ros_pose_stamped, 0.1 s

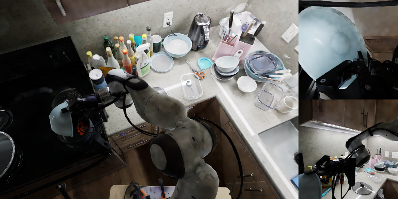R 445 496 471, -43 90 5, 3 -4 100, 6. Camera 127 100 1211, 46 0 -89, 0 -100 0
pose: {position: {x: 0.4453, y: 0.4960, z: 0.4714}, orientation: {x: 0.149, y: -0.674, z: -0.705, w: 0.164}}
gripper: {position: 0.0062}

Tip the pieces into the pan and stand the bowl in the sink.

pose: {position: {x: 0.4503, y: 0.4631, z: 0.5183}, orientation: {x: 0.173, y: -0.775, z: -0.591, w: 0.138}}
gripper: {position: 0.0002}
